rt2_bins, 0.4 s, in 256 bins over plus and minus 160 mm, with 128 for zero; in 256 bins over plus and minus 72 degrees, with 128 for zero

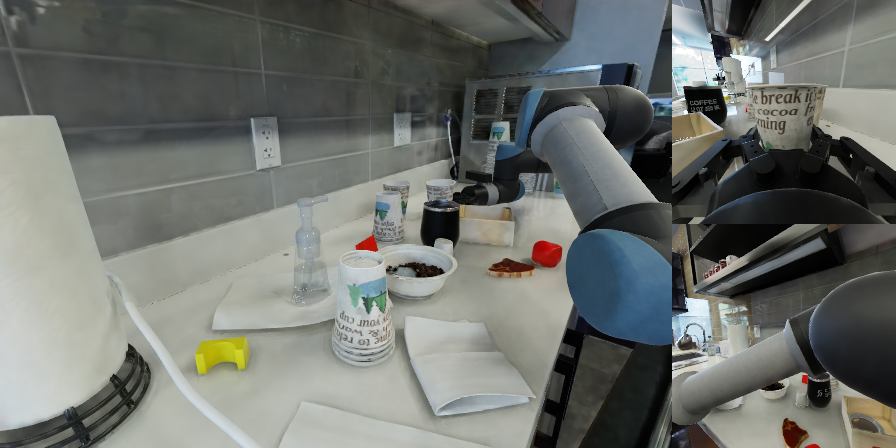R 658 -296 50, 35 94 -4, 94 -35 0, 71. Camera 74 542 316, 76 -57 -31, -61 -79 -4

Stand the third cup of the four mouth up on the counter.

0 128 127 128 128 128 128 0
